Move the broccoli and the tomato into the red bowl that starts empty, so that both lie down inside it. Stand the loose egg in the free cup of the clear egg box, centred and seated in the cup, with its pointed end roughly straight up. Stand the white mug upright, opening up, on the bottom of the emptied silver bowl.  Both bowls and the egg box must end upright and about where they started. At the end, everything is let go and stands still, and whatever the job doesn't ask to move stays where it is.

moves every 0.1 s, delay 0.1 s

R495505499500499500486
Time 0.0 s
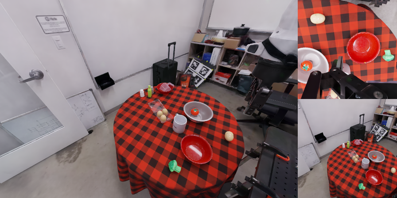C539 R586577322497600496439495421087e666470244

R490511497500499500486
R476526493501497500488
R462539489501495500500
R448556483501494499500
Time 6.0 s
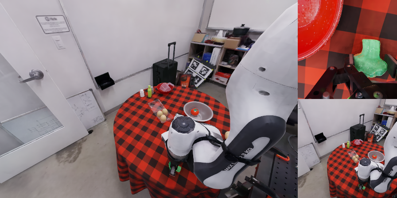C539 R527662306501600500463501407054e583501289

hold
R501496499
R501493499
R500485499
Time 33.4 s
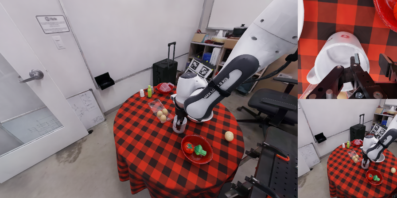C539 R542647356500600497456498410038e602496309

R499503506503499500500
R500503505503499500500
R500503503
R499502501
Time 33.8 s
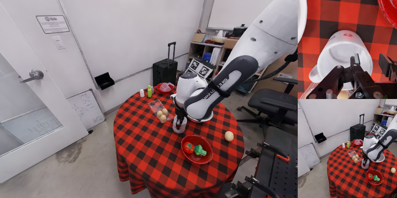C539 R542648358500600499457499410038e601497309

hold
hold
hold
hold
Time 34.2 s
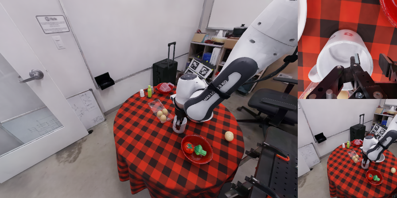C539 R542648358500600500457500409038e601497309

hold
hold
hold
R501500500500500500462
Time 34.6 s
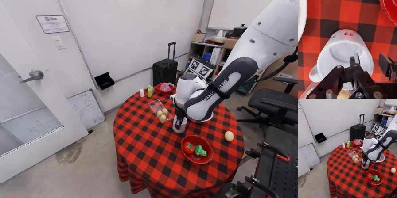C539 R542648358500600500457500410038e601497309

R501500500500500500462
R501500500500500500464
R501500499500500500475
R501500499500500500485
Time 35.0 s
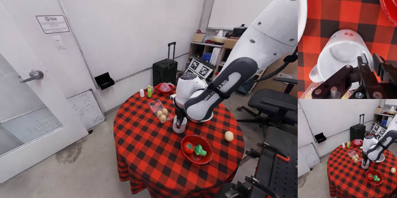C539 R542648358500600500457500410012e601497309

R500500499500500500492
R500500499500500500492
R500500499500500500492
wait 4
R500496499
R500492499
R500482499
R501472499
R503457501
R507444501
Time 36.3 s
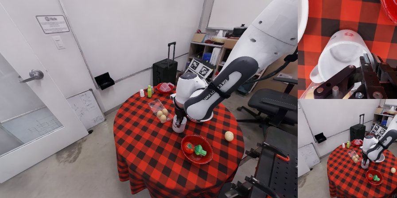C539 R541647359500600501457501410008e602496308

R522437507
R536434513
R557443524
R572454532
